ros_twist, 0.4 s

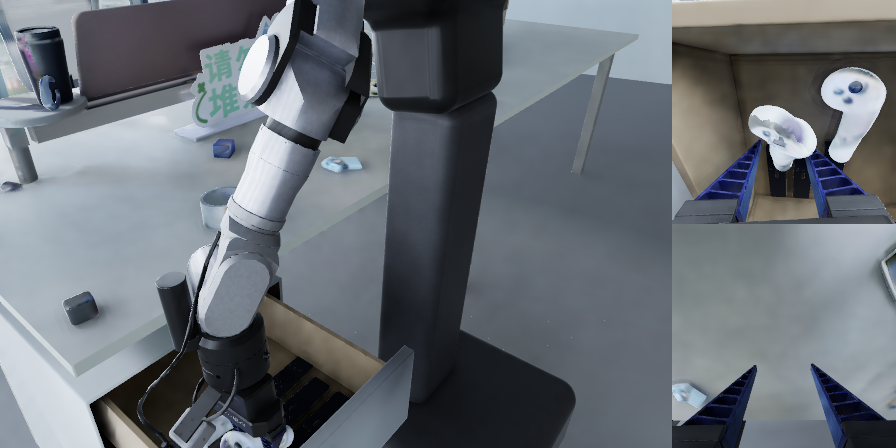R 366 -270 371, 0 -1 -100, 5 -100 1, 71. L -104 529 84, -9 3 -100, 100 0 -9, 55. Camera -506 823 754, 55 -66 -51, -76 -65 0

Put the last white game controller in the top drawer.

right_twist: {linear: {x: 0.000, y: 0.000, z: 0.000}, angular: {x: 0.00, y: 0.00, z: 0.00}}
right_gripper: {position: 0.072}
left_twist: {linear: {x: 0.001, y: -0.001, z: -0.007}, angular: {x: 0.00, y: 0.00, z: 0.00}}
left_gripper: {position: 0.015}
